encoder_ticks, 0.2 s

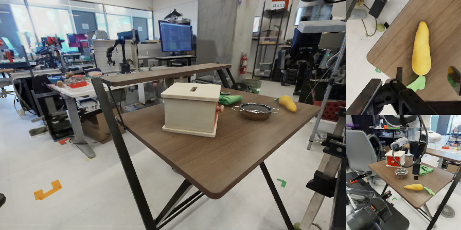R joints 20 24 -37 -130 24 148 18, 505 -167 107, 0 -1 -100, 79 61 -1, 66. Camera 352 560 229, 69 -61 -38, -67 -74 -3
2279,2319,1630,565,2318,3736,2256,66

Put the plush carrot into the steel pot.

2252,2354,1651,597,2353,3729,2249,66
